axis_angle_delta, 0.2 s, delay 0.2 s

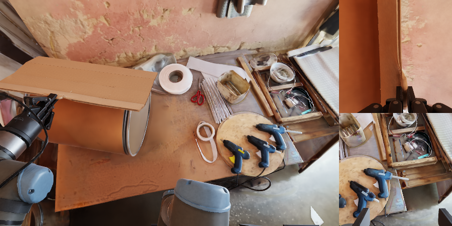R 373 -367 431, 48 -1 -88, 2 -100 2, 87. L 459 676 512, 93 -16 -34, 33 -6 94, 9. Camera 133 298 1058, 45 0 -89, 0 -100 0

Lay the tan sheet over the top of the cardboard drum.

right gripper: 8.8
left position: -3.5 0.6 -7.5; rotation: -0.69 -0.65 0.31 0.2; gripper: 0.0
